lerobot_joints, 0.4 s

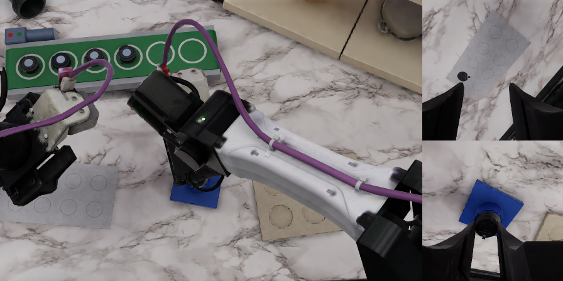R joints 52 120 94 -47 9 33, 274 39 53, 29 12 -95, 31 -95 -3, 28. L joints -5 74 59 -56 21 47, 247 249 135, 26 -38 -89, -82 -57 0, 55. Camera 23 18 853, 35 0 -94, 3 -100 1
{"right_j1.pos": 52.1, "right_j2.pos": 120.2, "right_j3.pos": 93.8, "right_j4.pos": -47.2, "right_j5.pos": 9.3, "right_j6.pos": 32.8, "right_grip.pos": 33, "left_j1.pos": -4.9, "left_j2.pos": 73.5, "left_j3.pos": 58.6, "left_j4.pos": -56.4, "left_j5.pos": 21.4, "left_j6.pos": 46.8, "left_grip.pos": 64}

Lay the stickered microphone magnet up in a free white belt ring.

{"right_j1.pos": 44.2, "right_j2.pos": 106.9, "right_j3.pos": 79.5, "right_j4.pos": -33.9, "right_j5.pos": -9.1, "right_j6.pos": 33.2, "right_grip.pos": 21, "left_j1.pos": -9.3, "left_j2.pos": 68.3, "left_j3.pos": 50.0, "left_j4.pos": -41.7, "left_j5.pos": 36.0, "left_j6.pos": 40.9, "left_grip.pos": 65}
